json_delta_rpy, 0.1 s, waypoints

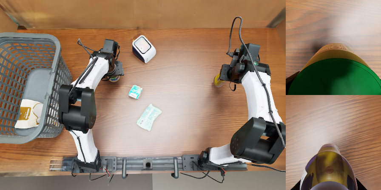R 378 -359 150, 37 -13 -92, -28 -96 2, 38. L 445 180 60, 25 5 -97, 17 -99 -1, 68. Camera 29 34 896, 33 -1 -95, -2 -100 0

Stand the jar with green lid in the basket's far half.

{"right": {"position": {"x": -5.9, "y": 6.1, "z": -32.0}, "rotation": {"roll": 2.1, "pitch": 2.2, "yaw": 1.6}, "grip": 0.32}, "left": {"position": {"x": 0.0, "y": 0.0, "z": 10.0}, "rotation": {"roll": 0.4, "pitch": -0.3, "yaw": 0.6}, "grip": 0.62}}
